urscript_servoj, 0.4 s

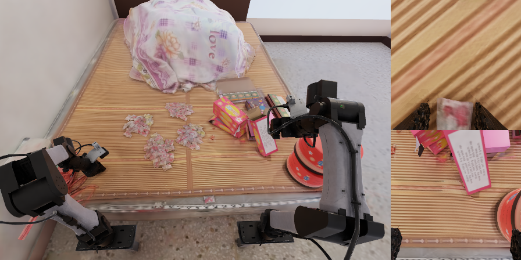R joints -13 77 99 -85 -5 -13, 273 -354 310, 47 -1 -88, 1 -100 2, 94. L joints 31 97 53 -37 21 69, 291 415 23, 30 -25 -92, -64 -77 0, 39. Camera -102 -9 801, 62 -4 -78, -3 -100 2
servoj([-0.2274, 1.3416, 1.7273, -1.4765, -0.0893, -0.2230]) # right
rq_move(0) # right
servoj([0.5493, 1.7011, 0.9228, -0.6449, 0.3725, 1.2103]) # left
rq_move(150) # left

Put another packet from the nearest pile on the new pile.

servoj([0.4564, 1.6193, 1.0218, -0.7810, 0.3542, 0.9982]) # left
rq_move(148) # left
